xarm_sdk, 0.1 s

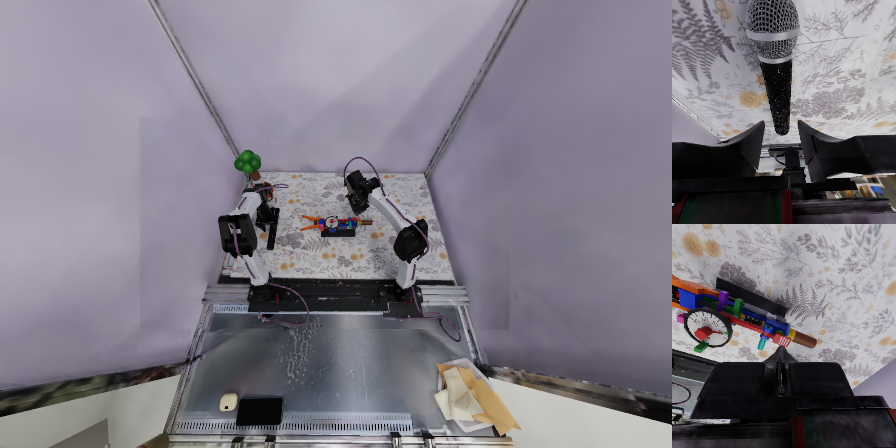R 353 -99 168, 32 15 -93, 42 -91 0, 0. L 316 342 68, 2 -1 -100, 1 -100 1, 53. Camera -175 -4 972, 50 0 -87, 1 -100 0
right.set_servo_cartesian([352.5, -99.3, 168.4, 179.9, -20.8, 24.7])
right.set_gripper_position(0)
left.set_servo_cartesian([315.9, 341.8, 68.0, 179.6, -1.2, 0.6])
left.set_gripper_position(512)

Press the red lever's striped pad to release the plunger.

right.set_servo_cartesian([347.9, -101.4, 174.3, 179.4, -20.1, 24.8])
left.set_servo_cartesian([315.9, 341.8, 68.0, 179.6, -1.3, 0.6])
left.set_gripper_position(514)
